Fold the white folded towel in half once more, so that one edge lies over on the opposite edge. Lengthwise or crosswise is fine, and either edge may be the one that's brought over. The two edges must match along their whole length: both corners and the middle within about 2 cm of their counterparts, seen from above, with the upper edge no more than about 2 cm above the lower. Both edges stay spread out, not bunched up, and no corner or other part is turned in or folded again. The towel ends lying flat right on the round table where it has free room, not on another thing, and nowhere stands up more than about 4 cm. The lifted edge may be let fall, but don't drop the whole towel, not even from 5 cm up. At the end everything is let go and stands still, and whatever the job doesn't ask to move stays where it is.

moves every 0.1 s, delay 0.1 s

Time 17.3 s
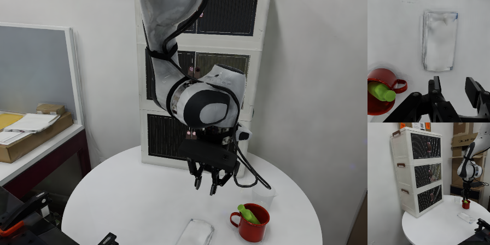C523 R519610389493600503410493543038e470455339

R499497501
R499498502
R499499502
hold
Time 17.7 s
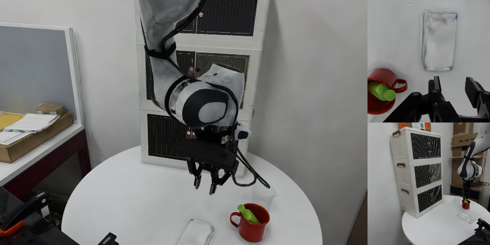C523 R519609389494600503410493543038e470454338

hold
hold
hold
hold
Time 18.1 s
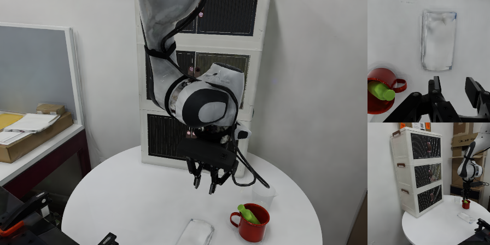C523 R518609389494600503410493543038e470454338

hold
hold
hold
hold
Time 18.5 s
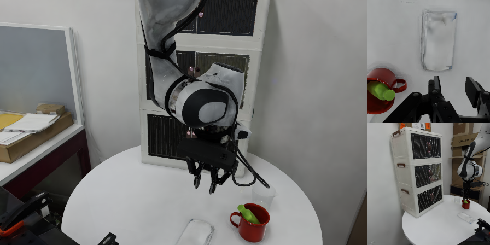C523 R518609389494600503410493543038e470454338

hold
hold
hold
hold
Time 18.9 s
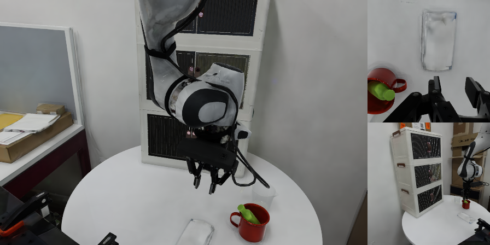C523 R518609389494600503410493543038e470454338

hold
hold
hold
hold
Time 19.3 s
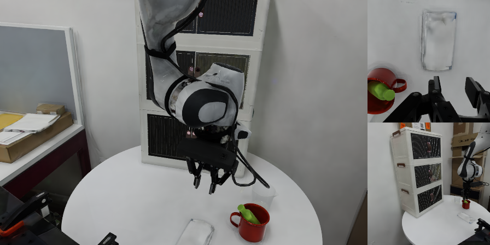C523 R518609389494600503410493543038e470454338

done
